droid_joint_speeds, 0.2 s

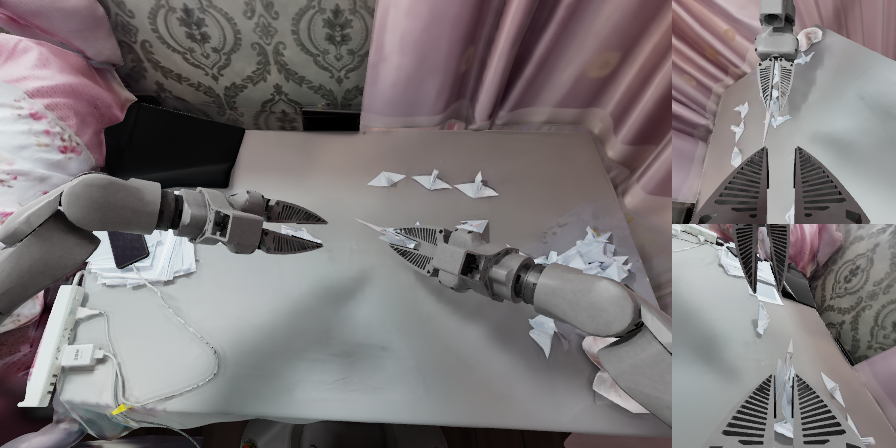R joints -52 -59 -16 -117 9 -13 35, 537 -112 98, 53 64 -56, 83 -28 48, 21. L joints 15 59 46 -99 -13 -9 -55, 527 45 145, 18 -77 -61, -84 20 -50, 34. Camera 236 -21 716, 48 5 -88, 3 -100 -4

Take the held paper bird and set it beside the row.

[0.23, 0.03, -0.18, 0.16, -0.11, 0.23, 0.20, 0.83, -0.04, -0.17, 0.08, -0.05, 0.11, 0.18, 0.06, 0.70]
